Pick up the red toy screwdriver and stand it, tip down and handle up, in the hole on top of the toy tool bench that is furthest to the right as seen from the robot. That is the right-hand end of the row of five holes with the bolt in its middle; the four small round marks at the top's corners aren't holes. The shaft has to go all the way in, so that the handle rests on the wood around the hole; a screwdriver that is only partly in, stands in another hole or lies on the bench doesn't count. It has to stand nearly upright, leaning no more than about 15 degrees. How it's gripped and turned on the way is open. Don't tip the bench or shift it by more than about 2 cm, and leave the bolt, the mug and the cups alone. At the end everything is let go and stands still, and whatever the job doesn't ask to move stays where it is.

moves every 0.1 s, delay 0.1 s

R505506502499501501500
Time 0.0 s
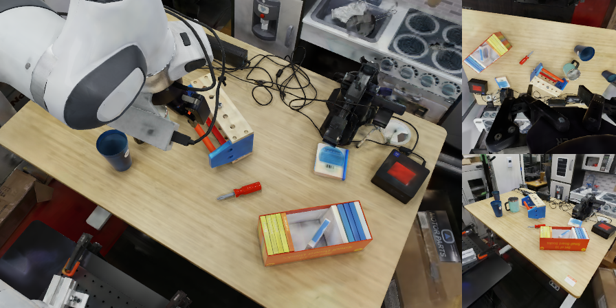C560 R473648351504598521409495542089e403572240

R509511503498503502500
R517520507497505503500
R521524509496506503500
R520524508496505503500
R519524508496506504500
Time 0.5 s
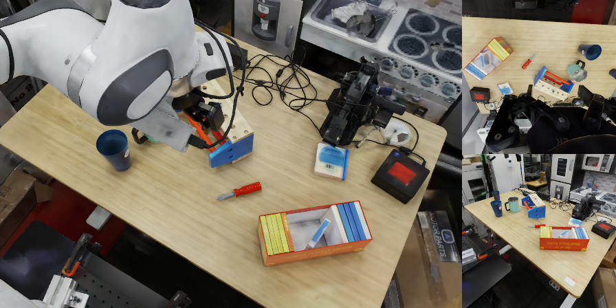C560 R481659353501599514413494550089e409569250

R519524508497507504500
R522528509496507504500
R514518507498504502500
R512517506497504503500
R513520505497505504500
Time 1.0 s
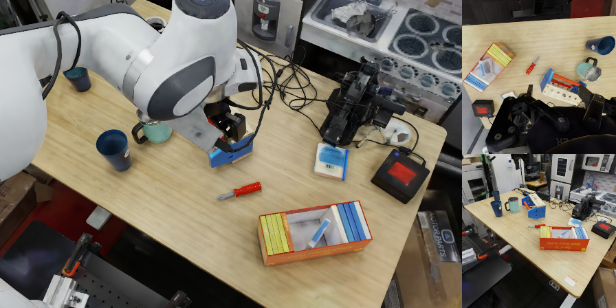C560 R489669356496600509420492559089e418568264

R520531507495506505500
R514520508497504502500
R511516506497505502500
R511520504497506503500
R518533506495507505500
